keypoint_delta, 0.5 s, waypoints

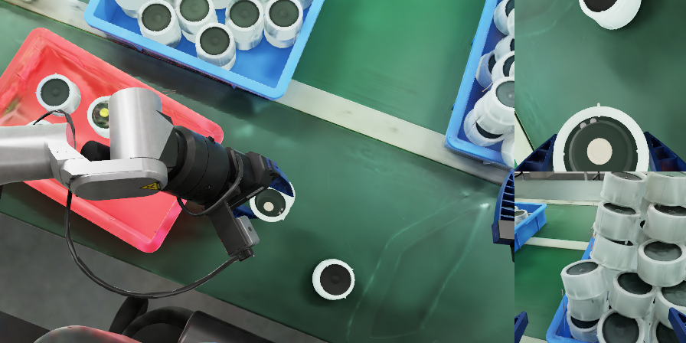R 390 810 114, 7 29 95, 99 5 -9, 102. L 20 941 108, 59 79 -17, -76 47 -45, 62. Camera 1047, 0 99 16, 100 0 0

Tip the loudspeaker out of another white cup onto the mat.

L636548460503504605480515481
